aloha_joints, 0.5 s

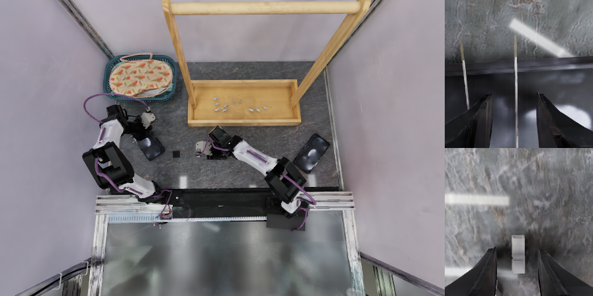R joints 51 116 77 -32 -21 -44, 227 50 18, -9 48 -87, 98 18 -1, 28. L joints 29 103 63 -44 29 78, 307 415 24, 30 -38 -87, -77 -64 2, 30. Camera 47 10 1004, 21 2 -98, 9 -100 0
[0.503, 1.797, 1.094, -0.769, 0.501, 1.357, 0.35, 0.894, 2.016, 1.345, -0.563, -0.361, -0.775, 0.33]

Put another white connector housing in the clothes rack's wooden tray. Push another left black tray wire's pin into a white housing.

[0.503, 1.732, 1.089, -0.777, 0.506, 1.358, 0.00, 0.891, 1.963, 1.337, -0.561, -0.365, -0.795, 0.00]
